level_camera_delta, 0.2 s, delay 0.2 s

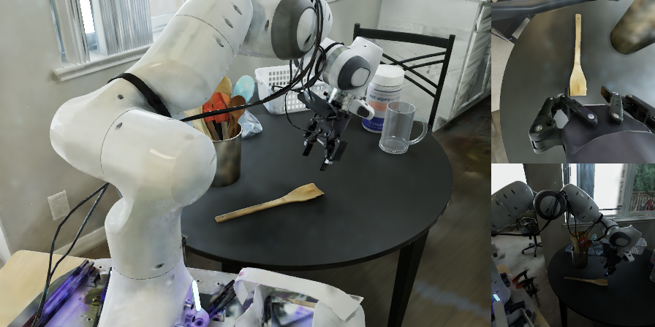R 190 726 1117, -36 92 -17, -46 -2 89, 78. Camera 828, 0 55 84, 100 -1 0

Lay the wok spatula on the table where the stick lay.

R503500497497499499501
